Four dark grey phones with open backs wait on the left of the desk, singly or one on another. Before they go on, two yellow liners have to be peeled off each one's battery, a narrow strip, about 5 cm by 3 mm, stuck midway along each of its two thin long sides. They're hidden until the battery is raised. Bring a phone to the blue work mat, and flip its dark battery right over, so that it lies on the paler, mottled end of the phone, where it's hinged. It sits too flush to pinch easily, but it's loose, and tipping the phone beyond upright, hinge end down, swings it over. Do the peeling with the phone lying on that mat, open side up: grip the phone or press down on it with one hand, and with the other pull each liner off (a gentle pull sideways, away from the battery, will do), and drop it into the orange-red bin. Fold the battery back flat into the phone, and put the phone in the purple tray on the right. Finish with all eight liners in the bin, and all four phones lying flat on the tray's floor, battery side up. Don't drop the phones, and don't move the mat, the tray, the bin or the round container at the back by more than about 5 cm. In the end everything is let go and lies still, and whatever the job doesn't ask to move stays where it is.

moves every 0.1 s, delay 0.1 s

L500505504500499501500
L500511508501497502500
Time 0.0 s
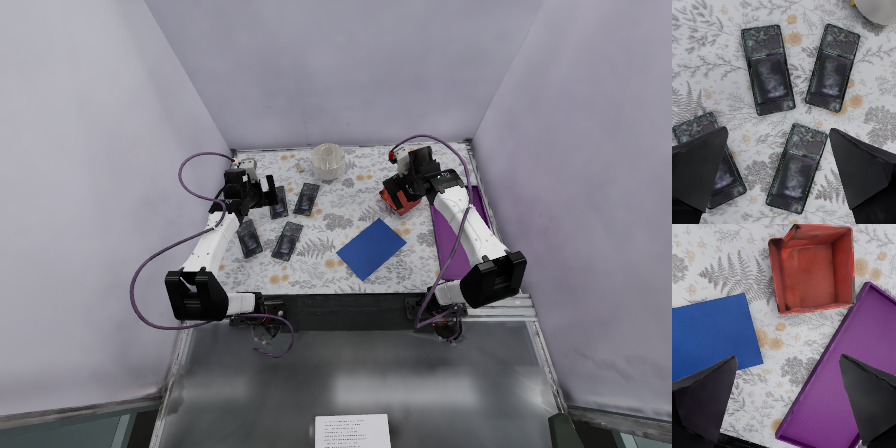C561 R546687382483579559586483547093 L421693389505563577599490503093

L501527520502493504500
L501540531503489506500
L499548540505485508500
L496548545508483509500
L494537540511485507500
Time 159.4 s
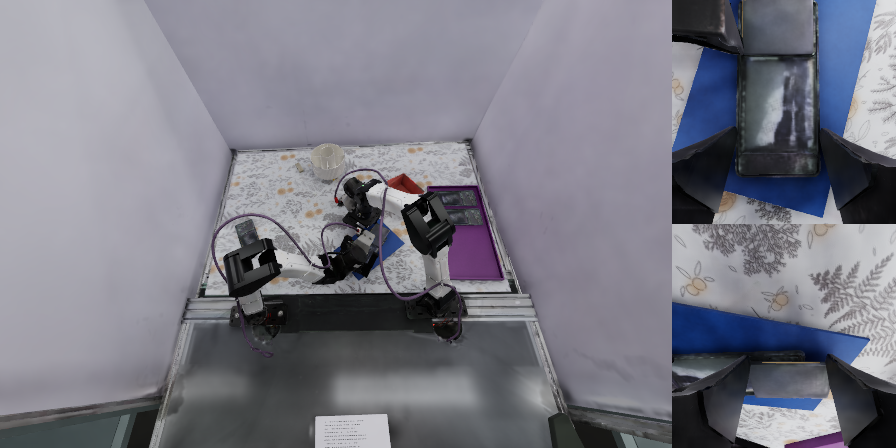C561 R516735374491599508561499579069 L509734346548559565580500440076

L501504500
L501504500
L501504500
L501504500
L501504500
L500504500
L501504500
L501504500
L501504500
L501504500
L501504500
R501500500 L501504500
R502501500 L501504500
R502501501 L501504500
L501504500
L501504500
L501504500
L501504500
L501504500
L501504500
L501504500
L501504500
L501504500
L501504500
L501504500
L501504500
L501504500
L501504500
R501500499500501500490 L501504500
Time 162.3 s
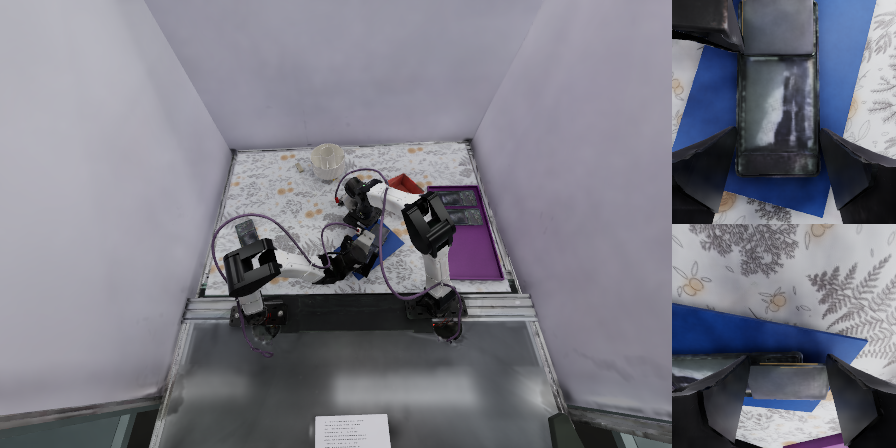C561 R516735374490599509560499580069 L509734346548559565580500440076

R502500499500501500490 L501504500
R502500498500501500486 L501504500
R500500495499500501492 L501504500
R500500495499500501494 L501504500
R501500496 L501504500
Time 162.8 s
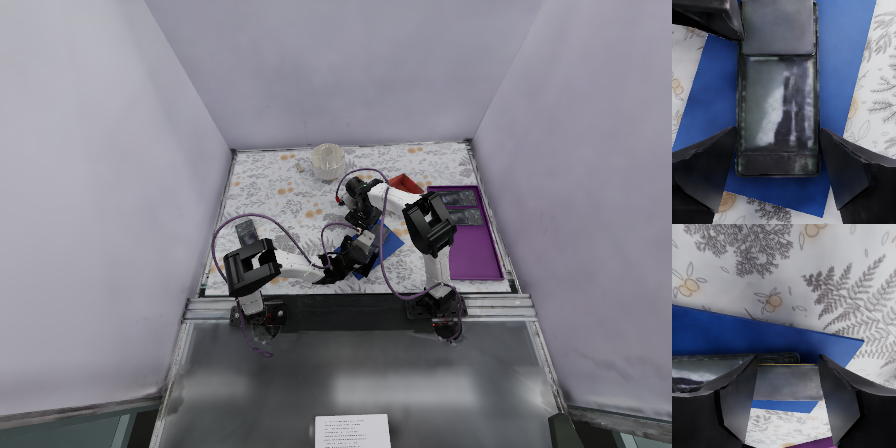C561 R516735375489599509561499580054 L509734346548559565580500440076

R501500497499501499493 L501504500
R501500496499501499493 L501504500
R501500497499501499495 L501504500
R502500497 L501504500
R502500497 L501504500
R502500498 L501504500
R502500498499500499504 L501504500
R501500498 L501504500
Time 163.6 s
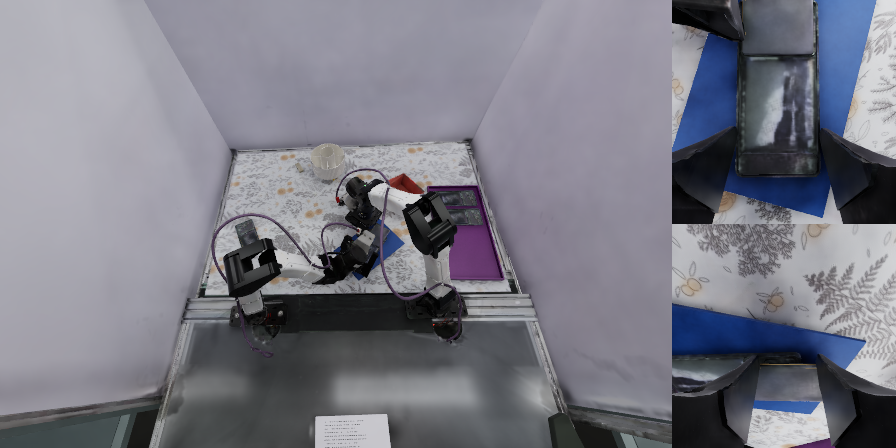C561 R516735375489599509561499580052 L509734346548559565580500440076

R502500498 L501504500
R501500498 L501504500
R501500498 L501504500
R501500498 L501504500
R502500498 L501504500
R501500498499501499500 L501504500
R500500499499502499500 L501504500
R498500502499507499500 L501504500
R495499505499512499500 L500504500
R490499509499517499500 L500504500
R486499513499520499500 L500504500
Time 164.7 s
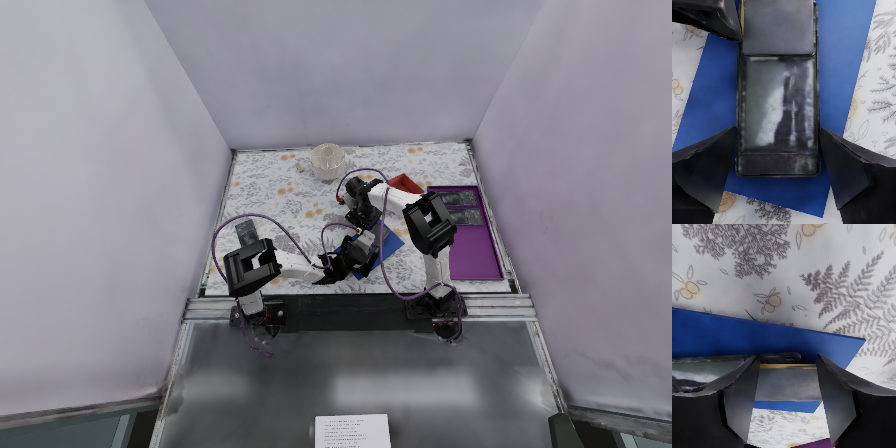C561 R516735375490599510564499576052 L509734346548559565580501440076

R482499515500518500500 L500504500
R478499517502515502500 L500504501
R478499517503509503507 L500504501
R478500518504505505500 L500504501
R478500518505502506500 L501504500
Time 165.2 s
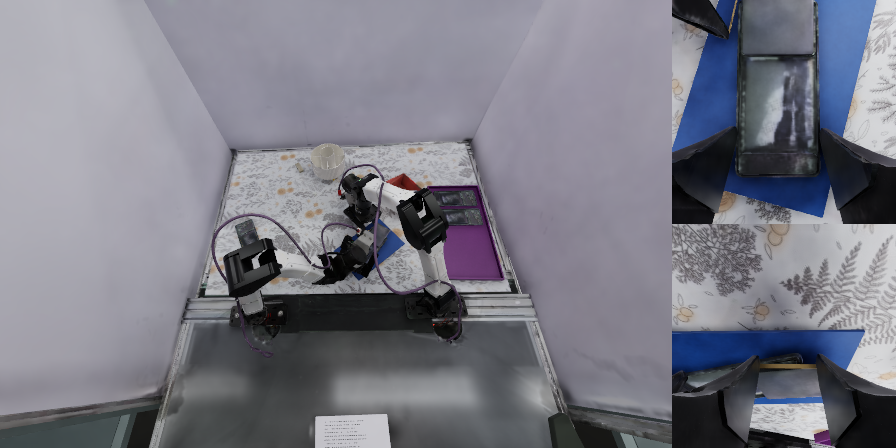C561 R516735376498600506578498563052 L509734346548559565580501440076

R478500517506500506500 L501504500
R478500517506499507500 L501504500
R478501517506499507500 L500504500
R478501517506498507500 L500504500
R478501517506498507500 L500504500
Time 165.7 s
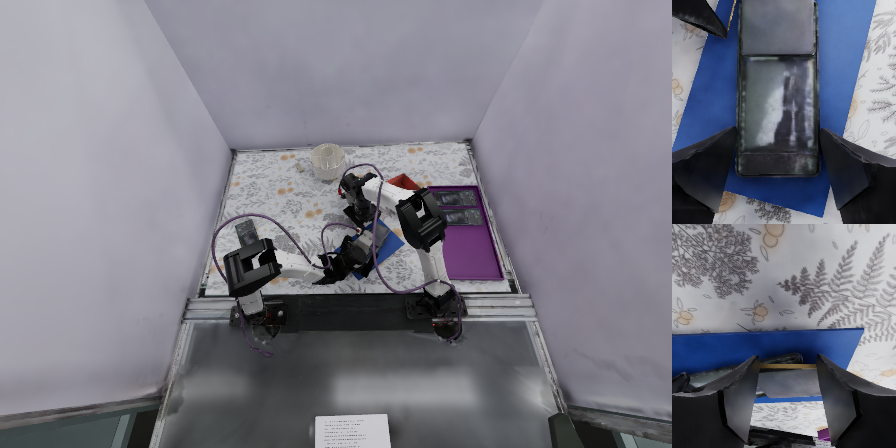C561 R516735376499600506579497561052 L509734346548559565580501440076

R479501516506498507500 L500504500
R482500514505499507500 L500504501
R489500509503499505500 L500504501
R494502505501500503500 L500504500
R497502501 L500504500
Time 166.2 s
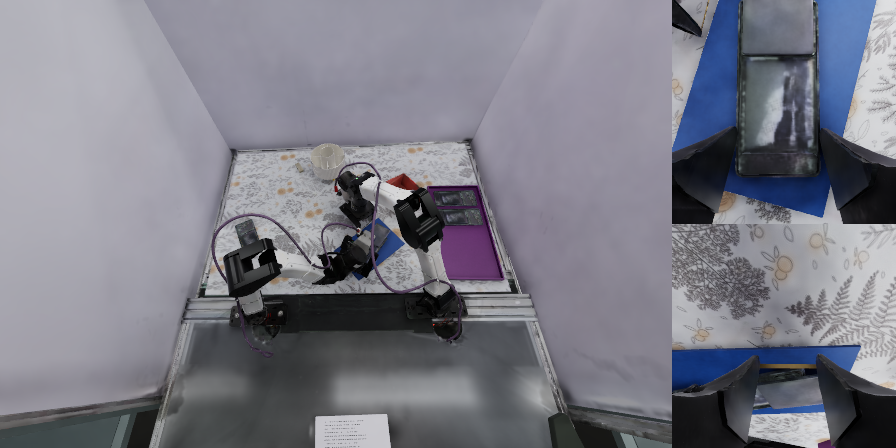C561 R511735380495599511578497562052 L509734346548559565580501440076

L501504500
L500504501
L500504500
R502500499 L500504500
L501504500
L500504500
L500504501
L500504501
L500504500
L501504500
R501496500 L501504500
R502493501 L500503501
R503482503 L500502501
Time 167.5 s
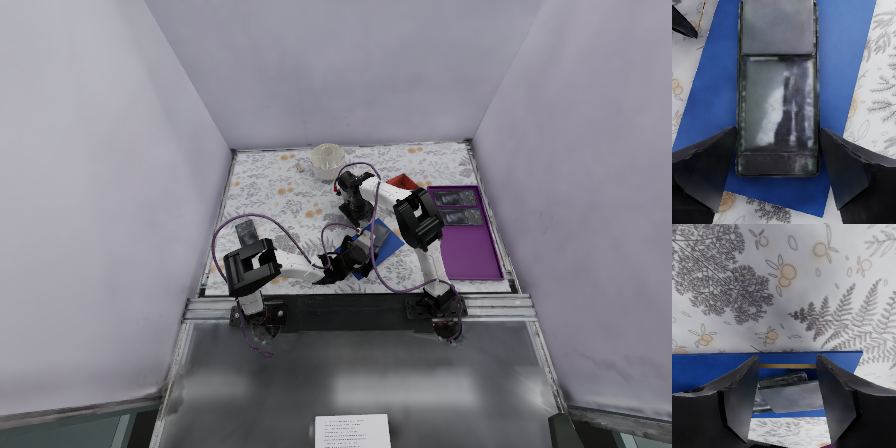C561 R510735381493599511578499562052 L509734346548559565580501440076

R504473505 L500500501
R513461511 L500499500
R524455516501500501500 L500498500
R542451524 L500498500500500501518
R554449529500499501500 L500498500500500501518
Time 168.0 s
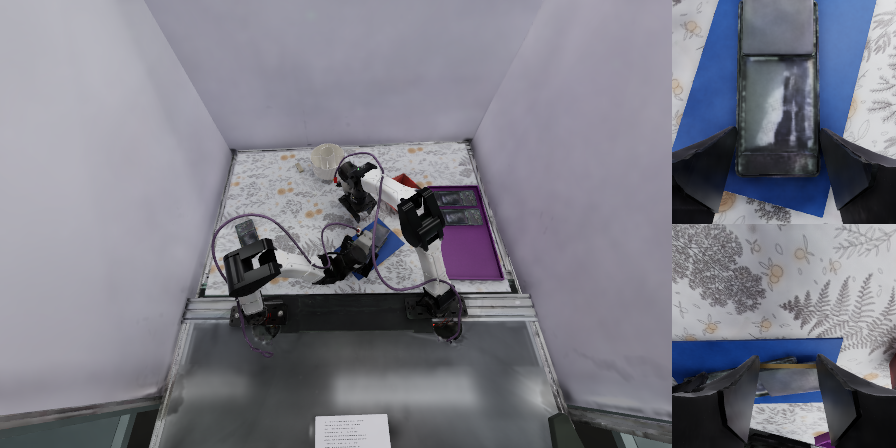C561 R512726385492599512579499561052 L509734346548559564580501440076

R562452534501498502500 L501498500500500501516
R565461536501496502500 L506496500
R567480534500495501500 L507494500500503499500
R567495535499494501500 L507492500501503499500
R557512529497494501500 L507484500501503499500
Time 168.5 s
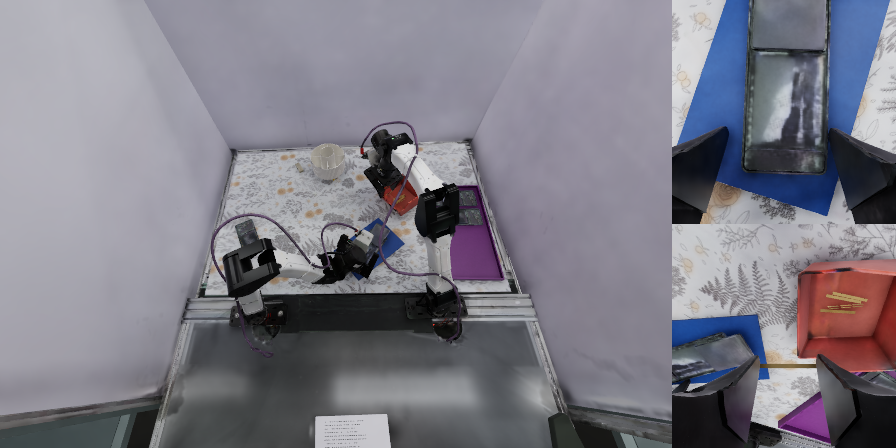C561 R538710404489598519582498557052 L507734347545561566582501443092

R548519525497494501500 L507475500501503499500
R531521517498493501500 L507465500501504499500
R518518512499493501500 L510454502502504498500
R509514508501494501500 L515449505504503495500
R506511507501495501500 L521445508506503492500
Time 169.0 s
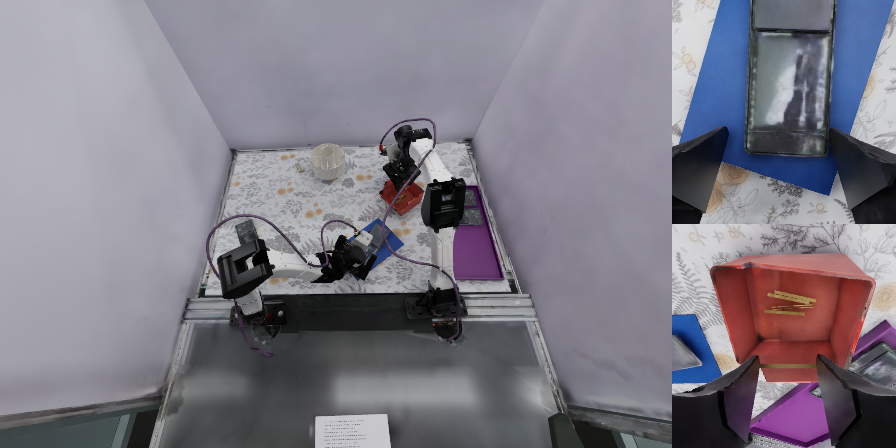C561 R551717410489598514581501558052 L502734344540568561581505441093

R505508506501497501500 L526446511508502488500
R505508503 L531447514509502484500
R505507502 L535447515510501482500
R504506501 L537447516510501481500
R504505501 L538447517510501480500
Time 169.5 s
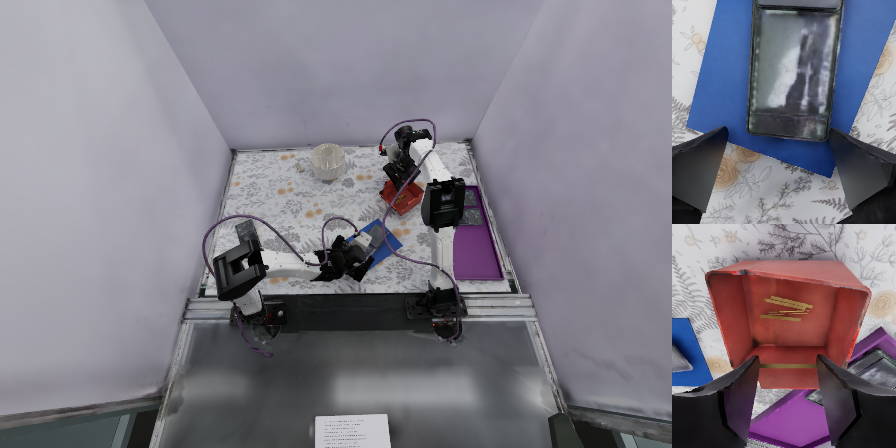C561 R551718411488598515580500560052 L498734342535573558580510440093

R504505501 L538447517510501480500
R504505501 L538449517510501480500
R503505500 L535456515509500481500
R501504499 L527469512507500485500
R499503498 L519482509505499489500
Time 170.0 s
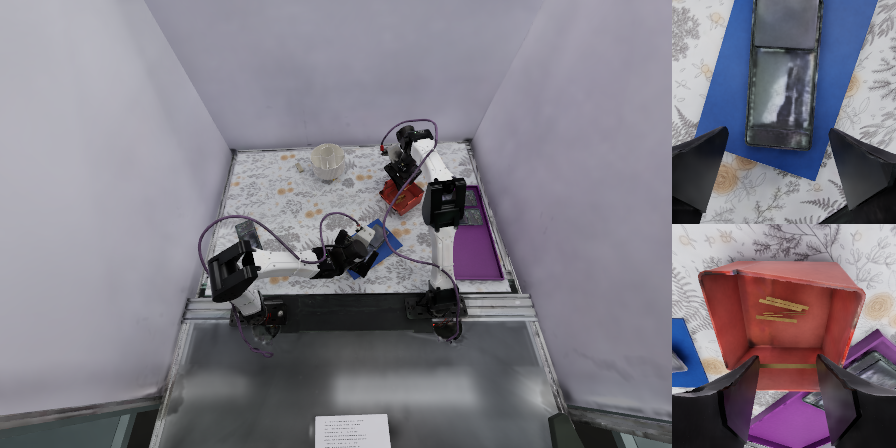C561 R553719412488598515579501561052 L504725344542567561579506439093

L514489507504499492500
L511491506503499493500
L509493504502499494500
L506496503501500496500
L504499501
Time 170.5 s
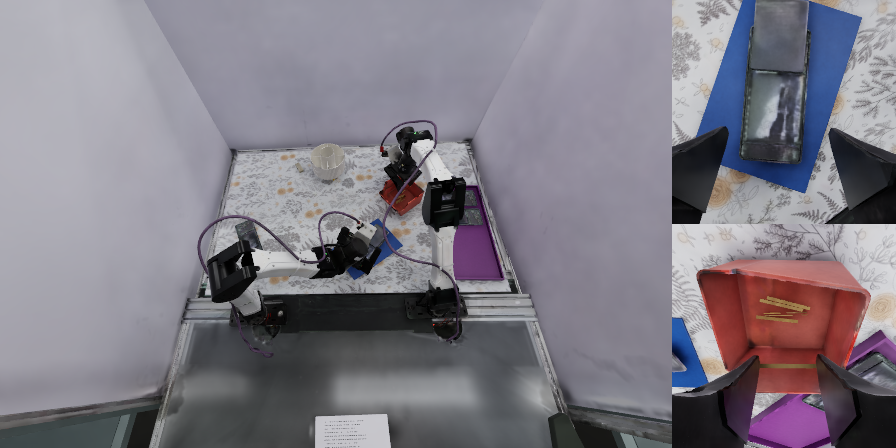C561 R553719412487598514579501561052 L508721346546562564580502440093

hold
L500503499
L498504499
L498504499
L499504498
L499504498
L499504498
L498504499
L498504499
R500499500501500500514 L498503499
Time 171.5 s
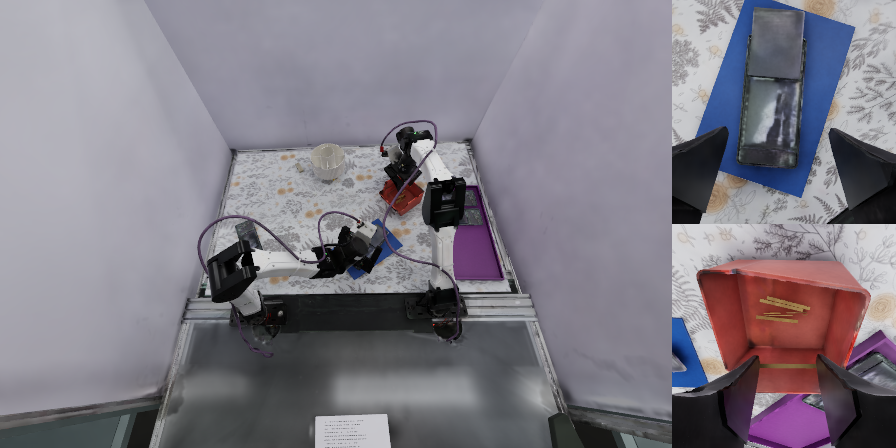C561 R553719412487598514579501561052 L509720346548560564580501440093

R500499500501500500512 L499503498
R500499500501500500509 L499503498
R500496502 L499503499
R500495502 L498503499
R500496501 L498503499
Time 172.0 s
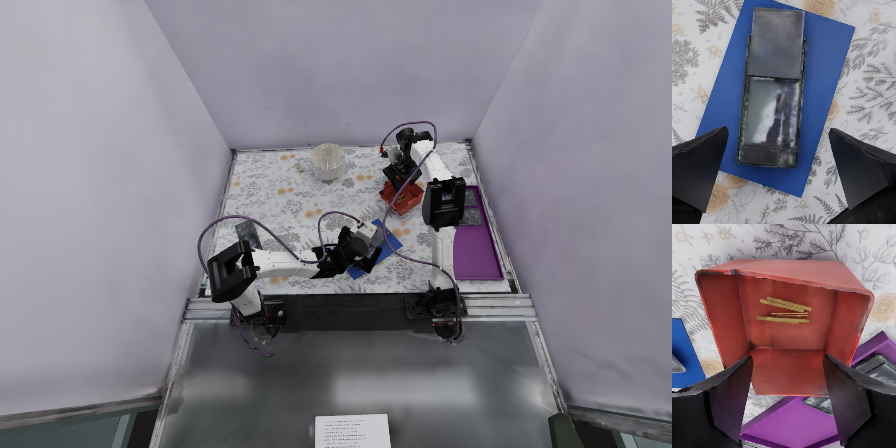C561 R553720411487598514579502561064 L509720346548560564580501440093

R500496501 L499502499
R500496501 L499502499
R501496501 L499502499
R500496500
R500496500
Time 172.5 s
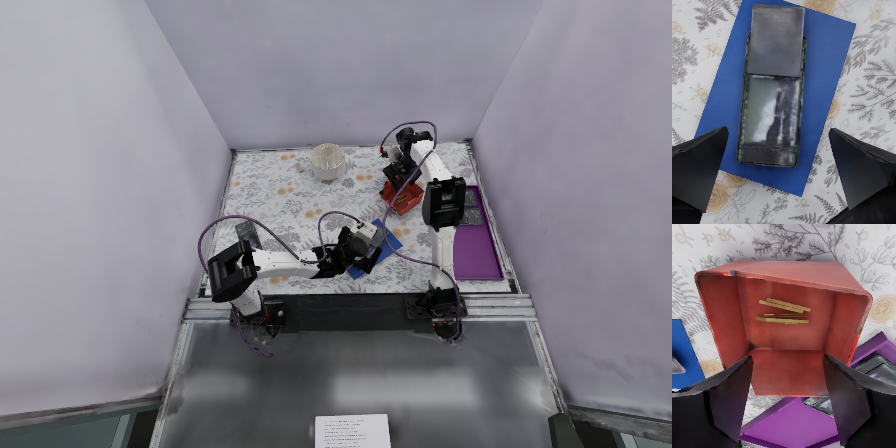C561 R553720412487598514579501561064 L508721346547561564580501440093

R500496500
R501498500
hold
hold
hold
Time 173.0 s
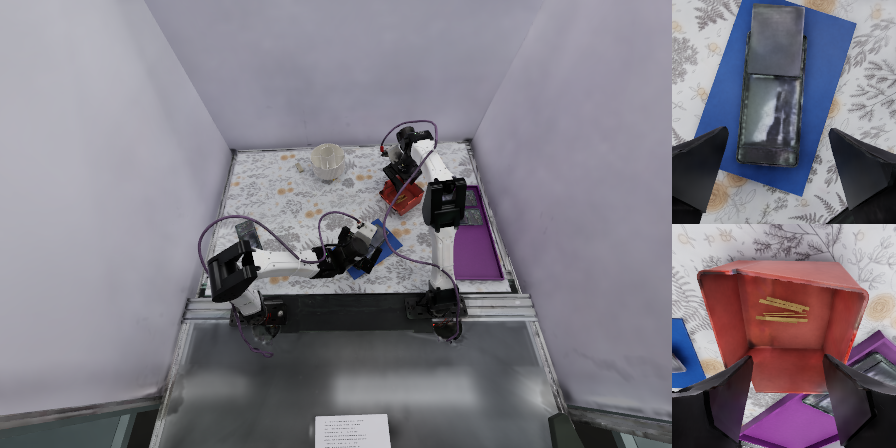C561 R553719412487598515579501561064 L508721346547561564580501440093

R500498500 L492500501501498500500
R500495500 L486499502501496500500
R500487499 L466497505501490500500
R499480499500502500500 L449491509501484499500
R495476494502508500500 L429482513502477498500
R492477486502514500500 L417478518503472497500
R487483475504525500500 L410482518503469499500
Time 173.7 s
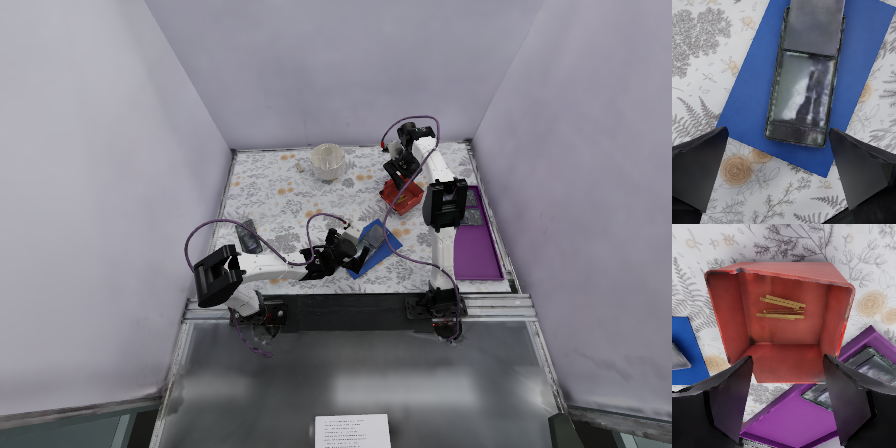C561 R552714412487598518581500559064 L494720347539562568586501449093

R480487468507533499500 L406488516502469501500
R476492468510541499530 L405492515501469502500
R474494474514546499530 L403496513501470503500
R473499476516548499522 L404499511501471503500
R473504474515549499500 L405503509500473503500
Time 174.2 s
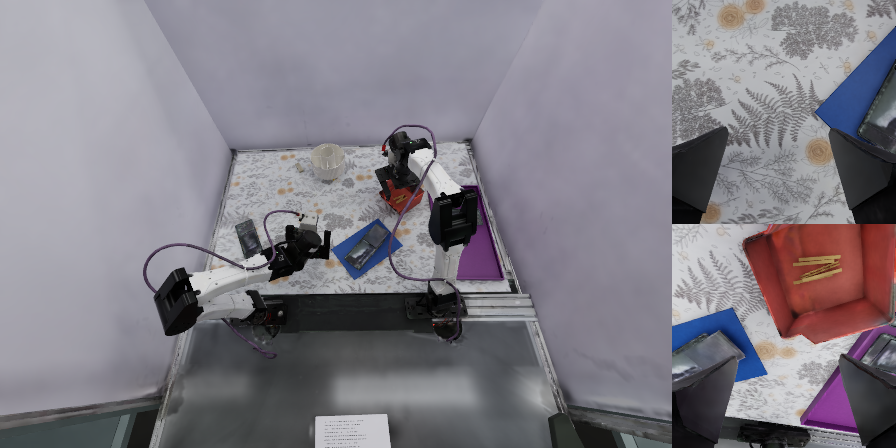C561 R544708396496596527596496527093 L461714354514559579599499484093

R468508466515548499500 L407507508499475503500
R465511461515547499500 L409510508499477503500
R462515453514546499500 L414511506498480504500
R460517449514545499500 L418512506498483503500
R462519448514545499500 L427511508499486502500
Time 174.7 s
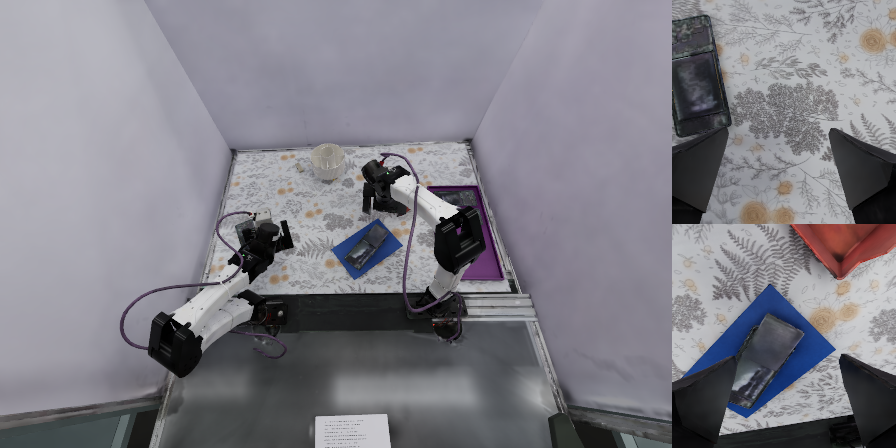C561 R528711376512592537598495481093 L423716358481559578597500524093

R465521445513545497500 L434510511501489501500
R476524453511541496500 L454511512502495501500
R485528462510537495500 L469513513503499501500
R499534479507528493500 L487513512504503501500
R508537491505521493500 L496511511506504501500
